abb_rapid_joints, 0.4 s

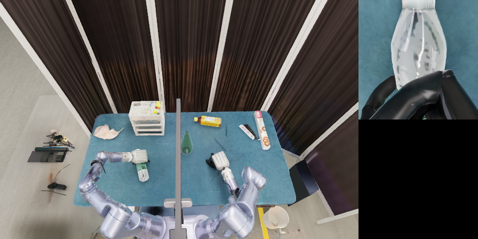R joints 47 -95 -17 -83 -48 91 -45, 422 -231 66, 29 21 -93, 81 46 36, 42, tips -20 90 119, -35 126 143, -30 78 86, -50 76 81, -58 75 62. L joints -35 -89 -59 -44 41 -55 121, 407 265 40, -17 10 -98, 33 -93 -15, 57, tips 11 83 125, 25 132 144, 26 79 86, 39 79 72, 57 73 66. Camera -123 -21 1310, 57 3 -82, 3 -100 -1
T_ROB_R: MoveAbsJ [47.1,-95.1,-16.7,-82.8,-48.4,90.8,-45.4], vmax, fine, tool0;
T_ROB_R: g_MoveTo 42.2;
T_ROB_R: Set_thumb [-19.5,90.0,119.4];
T_ROB_R: Set_index [-35.0,125.5,142.6];
T_ROB_R: Set_middle [-30.4,77.9,85.6];
T_ROB_R: Set_ring [-50.1,76.4,80.8];
T_ROB_R: Set_little [-57.9,74.7,61.7];
T_ROB_L: MoveAbsJ [-35.3,-89.2,-59.3,-43.6,40.7,-55.3,120.5], vmax, fine, tool0;
T_ROB_L: g_MoveTo 57.0;
T_ROB_L: Set_thumb [11.4,82.9,124.7];
T_ROB_L: Set_index [24.7,132.1,143.6];
T_ROB_L: Set_middle [26.1,79.3,85.6];
T_ROB_L: Set_ring [39.2,78.9,72.0];
T_ROB_L: Set_little [56.9,73.0,66.1];

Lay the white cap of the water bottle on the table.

T_ROB_R: MoveAbsJ [55.0,-87.8,-10.6,-100.2,-40.9,91.8,-55.6], vmax, fine, tool0;
T_ROB_R: g_MoveTo 50.2;
T_ROB_R: Set_thumb [-19.3,90.4,118.7];
T_ROB_R: Set_index [-35.0,125.4,142.6];
T_ROB_L: MoveAbsJ [-23.4,-79.6,-58.6,-76.1,45.5,-35.5,115.9], vmax, fine, tool0;
T_ROB_L: g_MoveTo 11.4;
